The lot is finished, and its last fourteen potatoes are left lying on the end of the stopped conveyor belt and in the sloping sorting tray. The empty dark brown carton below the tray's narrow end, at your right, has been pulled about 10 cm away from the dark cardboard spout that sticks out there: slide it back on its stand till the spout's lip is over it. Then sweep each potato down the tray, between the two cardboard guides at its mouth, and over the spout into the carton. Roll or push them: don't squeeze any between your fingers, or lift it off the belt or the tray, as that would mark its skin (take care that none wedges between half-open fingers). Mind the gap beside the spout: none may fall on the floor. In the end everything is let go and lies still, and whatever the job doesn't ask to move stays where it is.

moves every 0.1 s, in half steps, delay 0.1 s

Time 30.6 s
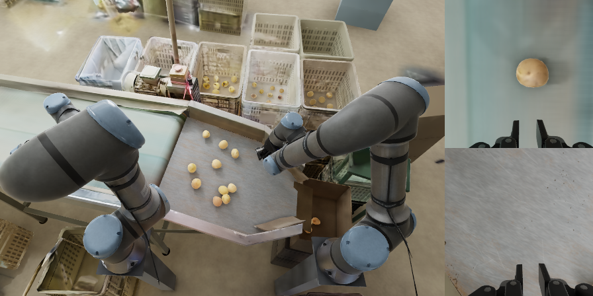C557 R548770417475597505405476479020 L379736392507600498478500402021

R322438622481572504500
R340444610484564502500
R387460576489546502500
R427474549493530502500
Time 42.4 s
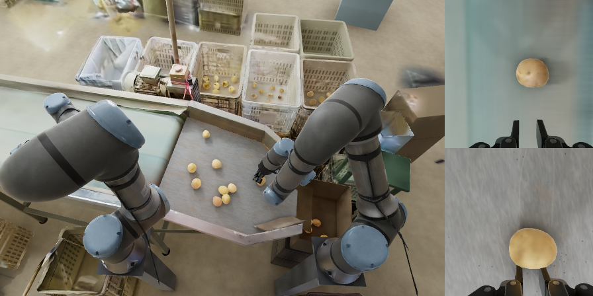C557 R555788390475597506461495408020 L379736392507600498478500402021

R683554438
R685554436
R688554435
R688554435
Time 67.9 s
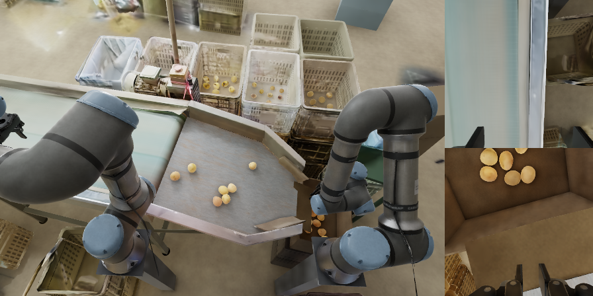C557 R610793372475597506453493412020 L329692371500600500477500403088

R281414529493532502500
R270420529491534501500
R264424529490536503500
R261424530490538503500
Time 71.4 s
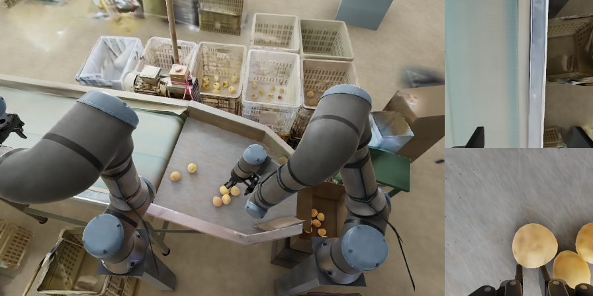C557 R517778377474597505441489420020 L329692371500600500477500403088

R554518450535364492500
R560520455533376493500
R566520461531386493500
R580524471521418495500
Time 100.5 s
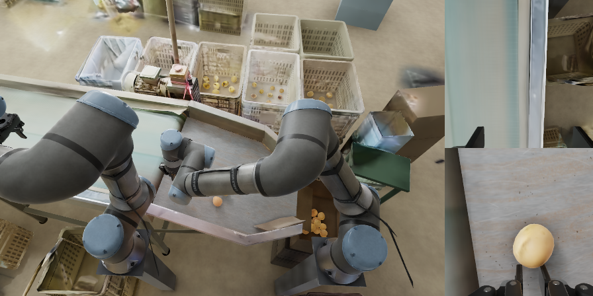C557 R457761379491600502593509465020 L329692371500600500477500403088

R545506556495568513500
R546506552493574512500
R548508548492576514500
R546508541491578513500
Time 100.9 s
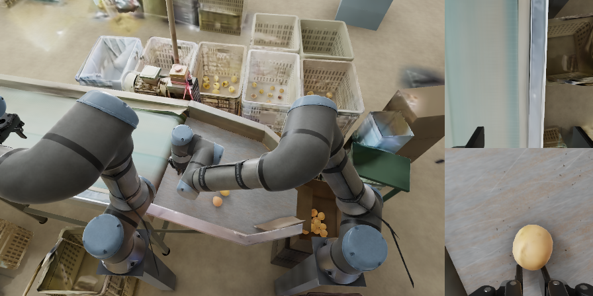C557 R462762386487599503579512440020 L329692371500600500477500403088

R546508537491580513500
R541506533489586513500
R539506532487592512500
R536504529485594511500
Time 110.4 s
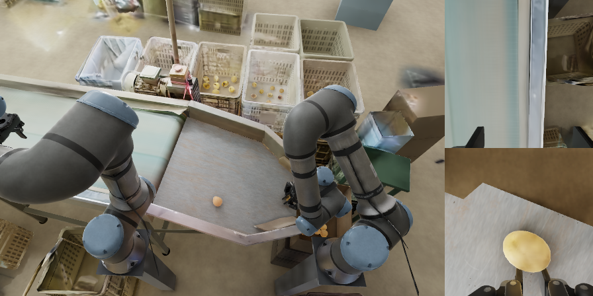C557 R588799367475597506517511402020 L329692371500600500477500403088

R642540486
R632540491
R630542492
R618518490
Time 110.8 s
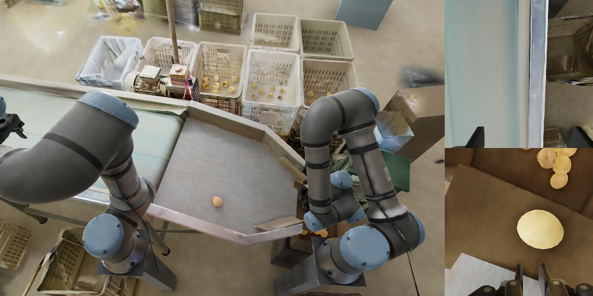C557 R606804366475597506517511402020 L329692371500600500477500403088

R608494486
R557454492
R508418501
R434402498502490501500
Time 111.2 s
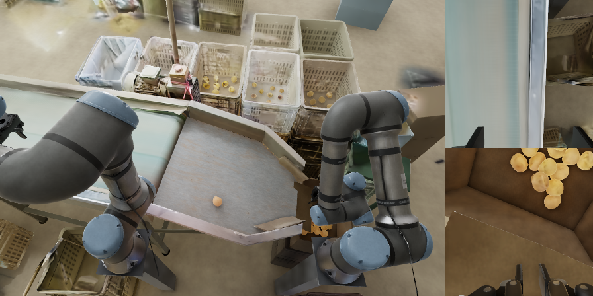C557 R616802365475597506517510402020 L329692371500600500477500403088

R374394492504482501500
R327404482507470498500
R297414471509462499500
R280422464511456498500
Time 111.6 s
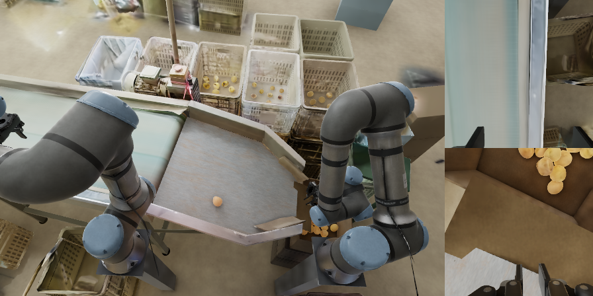C557 R597789364475597506527513405020 L329692371500600500477500403088

R271426459513454499500
R268430458513452499500
R267430455513452499500
R267432455513450499500
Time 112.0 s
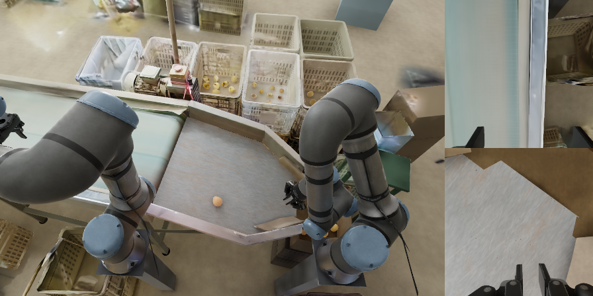C557 R573781360475597506543517411020 L329692371500600500477500403088

R264432456513450499500
R264430456513450499500
R264430456514450497500
R264428456512452496500
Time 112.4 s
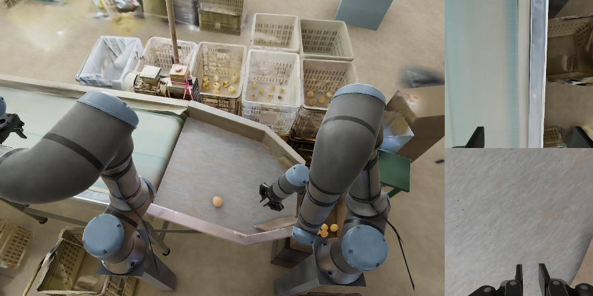C557 R545774355474597506561521423020 L329692371500600500477500403088

R264428456512452496500
R264428456512452496500
R264428456513450499500
R288434461511456498500
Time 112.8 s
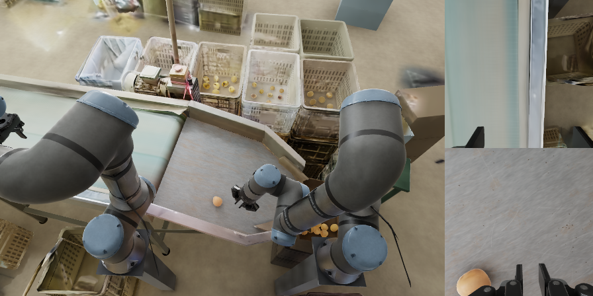C557 R517766350475597506575523438020 L329692371500600500477500403088

R310440465511460498500
R364456473507472498500
R412472483504482500500
R452486490503490499500
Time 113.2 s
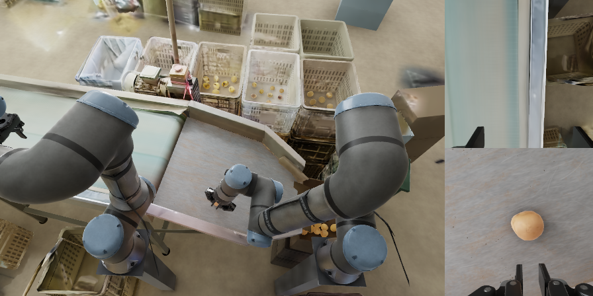C557 R496759347475597506584525451020 L329692371500600500477500403088

R476494495
R490498498
R496500499
hold
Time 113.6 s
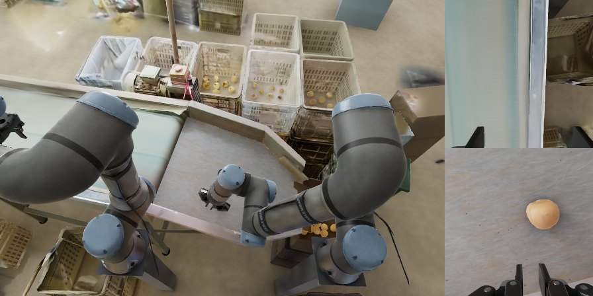C557 R493758346475597506585525453020 L329692371500600500477500403088

hold
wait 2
R501530503
R503562503
R504590506
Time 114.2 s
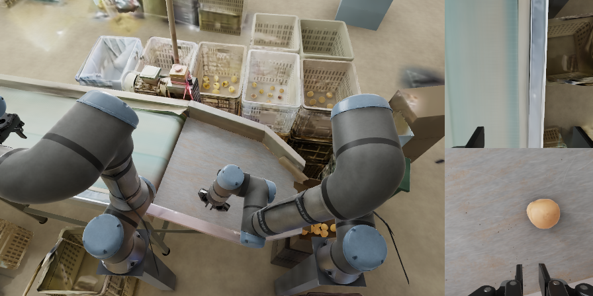C557 R493760346475597506585525454020 L329692371500600500477500403088

R506608507
R515590517
R523566524
R536542535
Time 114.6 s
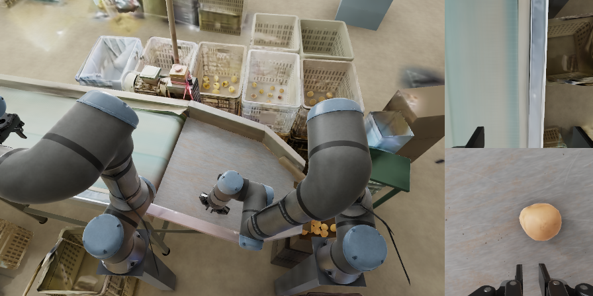C557 R493771347475597506585525454020 L329692371500600500477500403088

R545526543
R571524560
R596524573
R617528586
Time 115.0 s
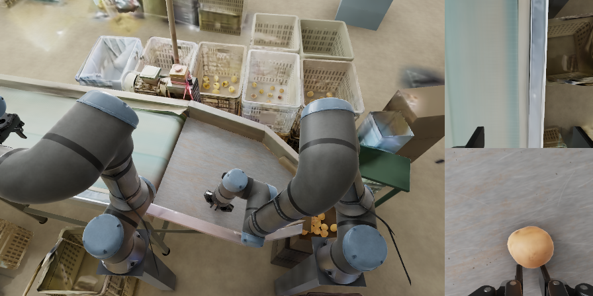C557 R501775354475597506585525454020 L329692371500600500477500403088

R633530594
R623528586497506501500
R612526577496514500500
R593520566493528502500
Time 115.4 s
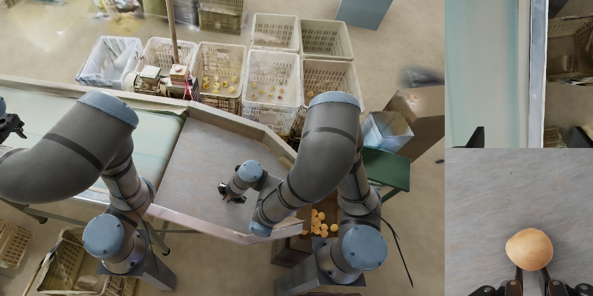C557 R514778364475597506584525453020 L329692371500600500477500403088

R579518556490540503500
R573516550486552503500
R572516547483560504500
R570516542481568505500
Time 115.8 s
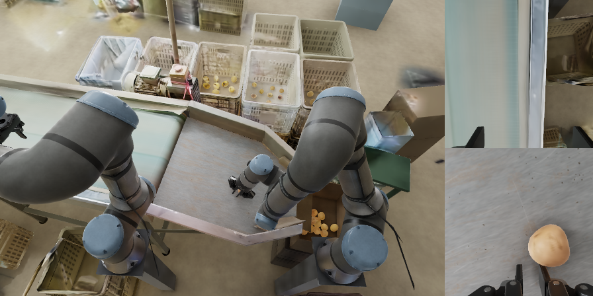C557 R524781371475597506575523438020 L329692371500600500477500403088

R567516537481572505500
R561514532479578505500
R555512530478584507500
R550512526476588506500
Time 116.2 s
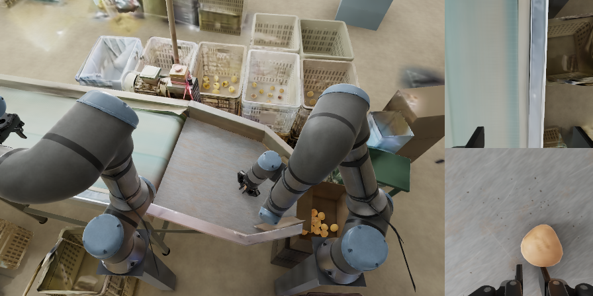C557 R532782375475597506552518416020 L329692371500600500477500403088

R549512523476590506500
R550512521476590506500
R552512520476590506500
R558514516476588506500
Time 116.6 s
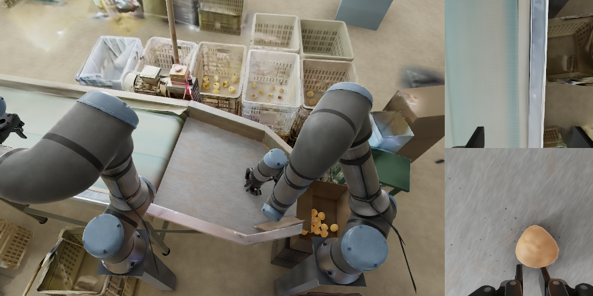C557 R537784378475597506517510402020 L329692371500600500477500403088

R562516511479584505500
R578522502483564504500
R591526492489546502500
R622536478493526502500
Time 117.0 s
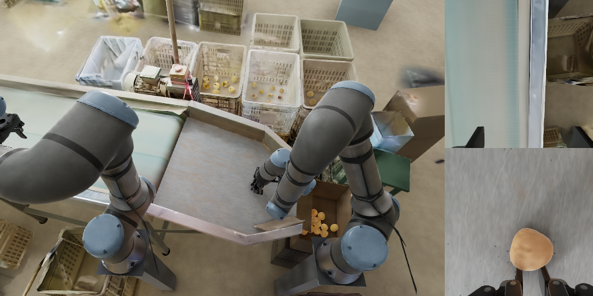C557 R546786380475597506485502401020 L329692371500600500477500403088

R649542470496514500500
R669548462497508501500
R681550458
R688552457
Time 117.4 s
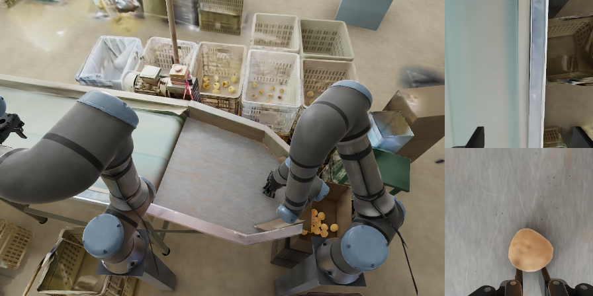C557 R563792376475597506479501402020 L329692371500600500477500403088

R691552454
R690552453
R687552454
R662546458
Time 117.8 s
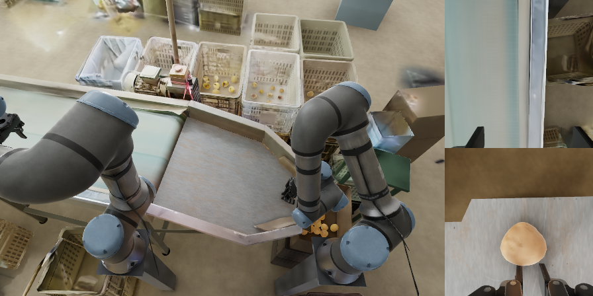C557 R587798371475597506479500402020 L329692371500600500477500403088

R641540462
R631540465
R629540466
R621522470
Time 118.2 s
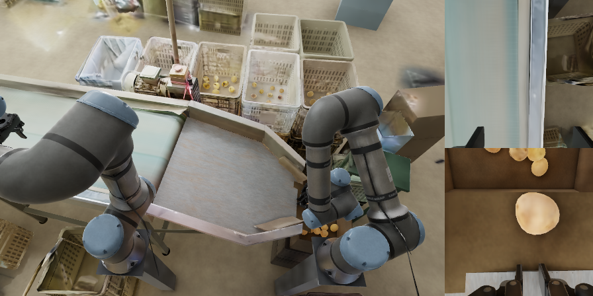C557 R604803367475597506479500402020 L329692371500600500477500403088

R611502472
R567462483
R526430493
R496380505500500496513
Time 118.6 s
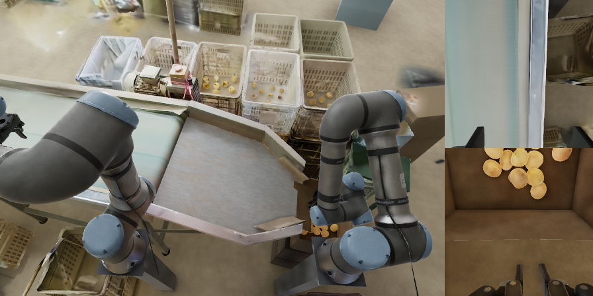C557 R616801364475597506479500402020 L329692371500600500477500403088

R479344515498500489513
R489308522495500481534
R504286523493502474534
R520270521493502469540
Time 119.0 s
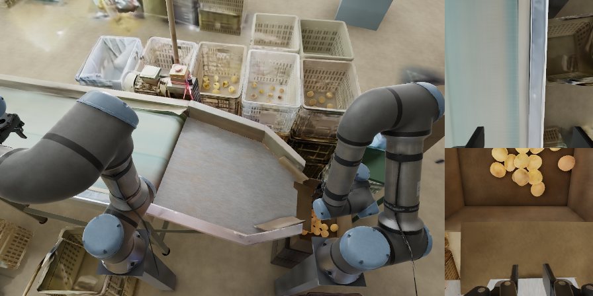C557 R614784367480598504479500402033 L329692371500600500477500403088

R531260519492502465540
R536274518494502466540
R535286516493502467533
R529334509495502474524
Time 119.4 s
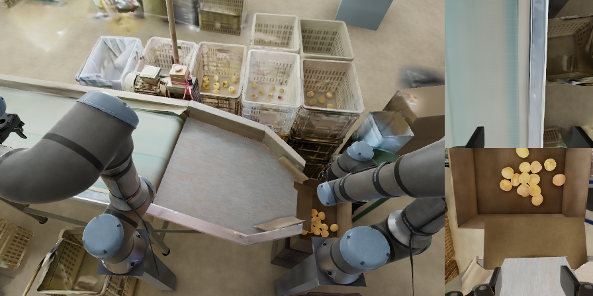C557 R617759370493600501478499402072 L329692371500600500477500403088

R520386503498500484516
R513434501499500491507
R506466500
R502484501
